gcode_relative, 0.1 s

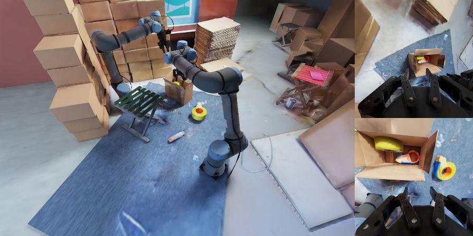R 332 115 271, -12 -5 -99, 10 -99 4, 66. L 477 406 401, 0 -35 -94, 2 -94 35, 52. Camera -573 -646 1034, 53 46 -71, 66 -75 0

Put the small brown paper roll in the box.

T1 G91 G1 X-16.6 Y-11.5 Z-11.7 A0.7 B1.2 C-1.5 S65.4
T2 G91 G1 X0.0 Y0.0 Z0.0 A0.0 B0.0 C0.0 S52.5
